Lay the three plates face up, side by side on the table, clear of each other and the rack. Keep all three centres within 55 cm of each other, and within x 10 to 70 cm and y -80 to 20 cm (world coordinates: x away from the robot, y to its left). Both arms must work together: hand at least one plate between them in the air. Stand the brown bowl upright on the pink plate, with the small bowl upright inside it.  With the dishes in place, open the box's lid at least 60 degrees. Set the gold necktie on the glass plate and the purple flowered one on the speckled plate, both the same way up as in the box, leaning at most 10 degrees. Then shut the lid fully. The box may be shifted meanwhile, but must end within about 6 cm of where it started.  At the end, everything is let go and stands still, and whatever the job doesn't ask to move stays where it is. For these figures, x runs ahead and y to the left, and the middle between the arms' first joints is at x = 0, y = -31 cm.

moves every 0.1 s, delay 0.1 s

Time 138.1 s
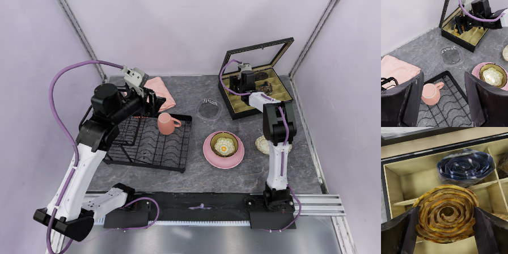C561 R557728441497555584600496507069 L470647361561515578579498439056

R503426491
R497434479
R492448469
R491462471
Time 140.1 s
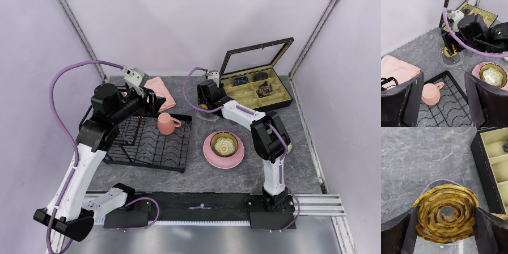C561 R515716414499554584600495505069 L470647361561515578579498439056

R501513502502503500490
R503511503502503501490
R503509503502502501490
R502506503503502501490
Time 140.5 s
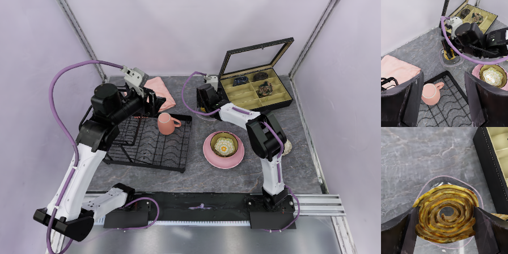C561 R515721414500554584600494503070 L470647361561515578579498439056

R502505503503502500490
R502504503502502500490
R502504503
R502504502
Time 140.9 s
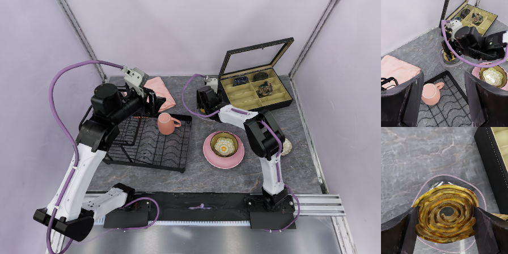C561 R515724414500554584600495503070 L470647361561515578579498439056

R502502502
R502500502
R503498502
R503497501
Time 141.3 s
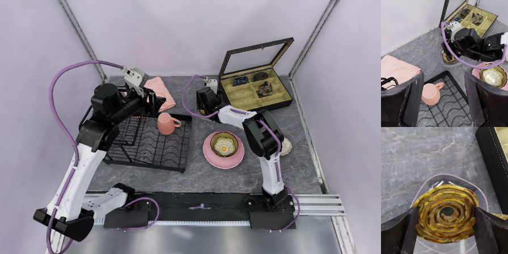C561 R515726414500554584600495503070 L470647361561515578579498439056

R503496501
R503497501
R502496501
R501497501
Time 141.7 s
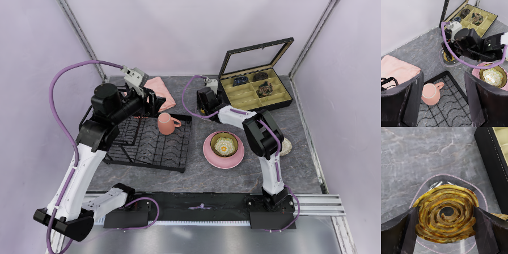C561 R515726414502553585600494502070 L470647361561515578579498439056

R501497501
R500497500
R500497500
R500497500
R500497500
R500497500
R500497500
R500498500
R500498500
R500498500
R501506499
R503514498501500501490
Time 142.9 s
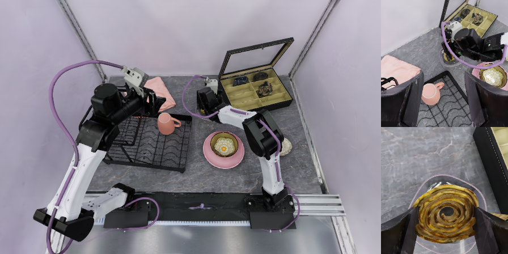C561 R515726415502553585600494501070 L470647361561515578579498439056

R503516498
R501514499
R499507503
R499505503
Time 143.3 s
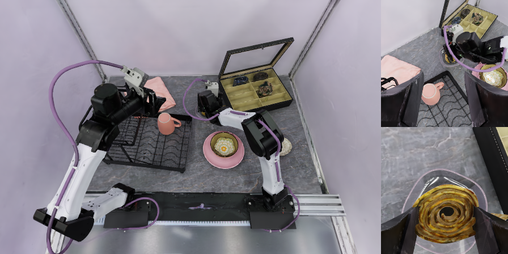C561 R516728413502552585600495501070 L470647361561515578579498439056

R500507502
R500508501
R501509501
R501509500499500499507
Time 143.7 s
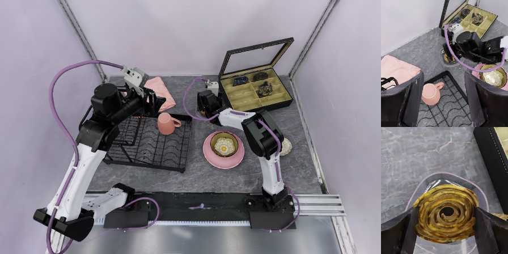C561 R516728414501551586600496501070 L470647361561515578579498439056

R501509500
R501509500
R501508500
R501505499
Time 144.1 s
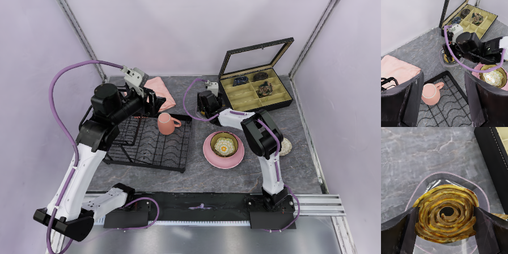C561 R516730414501552586600495501071 L470647361561515578579498439056

hold
R501499500500500500514
R500498500500500500514
R500498500500500500511
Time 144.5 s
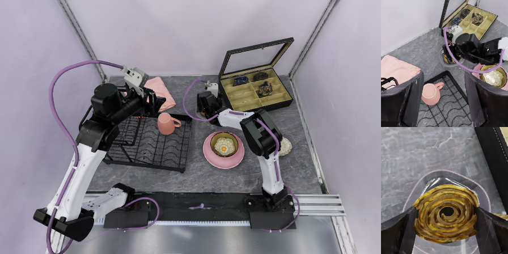C561 R516730414502552585600495501083 L470647361561515578579498439056

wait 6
R501486499
R501474497
R501461496
R499445496
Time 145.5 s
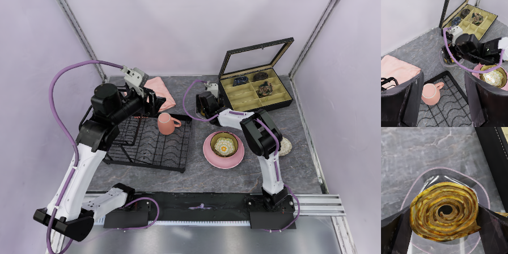C561 R517731412503555584600493502084 L470647361561515578579498439056

R502430497503498502500
R506425496502497502500
R521442499499494501500
R531461503497491500500
